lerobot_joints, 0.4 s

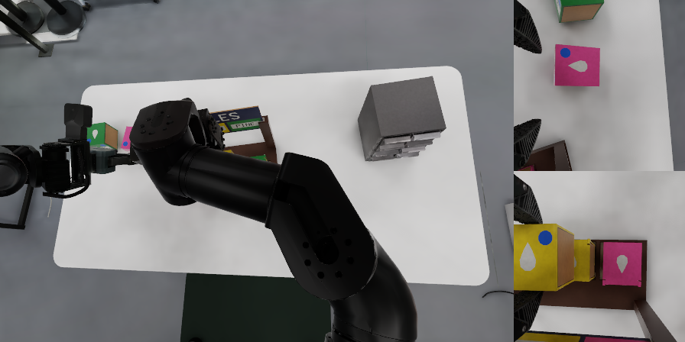R joints -98 -11 105 -84 -32 61 59, 486 -1 154, 0 1 -100, 99 14 0, 70. L joints 80 126 62 -92 126 34 33, 540 277 105, 40 -5 -92, -11 -99 1, 78. Camera 305 -201 861, 24 16 -96, 4 -99 -15
{"right_j1.pos": -97.9, "right_j2.pos": -10.5, "right_j3.pos": 104.8, "right_j4.pos": -83.8, "right_j5.pos": -32.5, "right_j6.pos": 61.0, "right_j7.pos": 58.5, "right_grip.pos": 74, "left_j1.pos": 79.7, "left_j2.pos": 126.0, "left_j3.pos": 62.1, "left_j4.pos": -91.6, "left_j5.pos": 125.8, "left_j6.pos": 34.1, "left_j7.pos": 33.4, "left_grip.pos": 82}

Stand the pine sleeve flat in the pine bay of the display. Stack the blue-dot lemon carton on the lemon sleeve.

{"right_j1.pos": -95.5, "right_j2.pos": -7.4, "right_j3.pos": 103.9, "right_j4.pos": -79.8, "right_j5.pos": -30.2, "right_j6.pos": 61.1, "right_j7.pos": 59.5, "right_grip.pos": 66, "left_j1.pos": 78.4, "left_j2.pos": 131.6, "left_j3.pos": 58.0, "left_j4.pos": -79.3, "left_j5.pos": 123.3, "left_j6.pos": 36.1, "left_j7.pos": 23.7, "left_grip.pos": 82}
